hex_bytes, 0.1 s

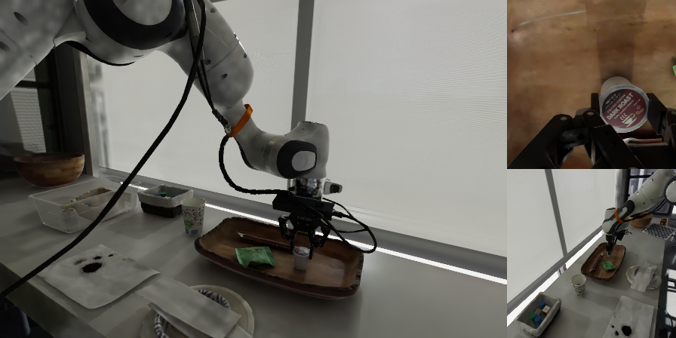R 144 378 642, -1 100 -1, -91 0 41, 48. Camera 445, 1 23 97, 100 -4 0

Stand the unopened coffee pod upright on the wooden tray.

8037FC7FB8007F98062EA
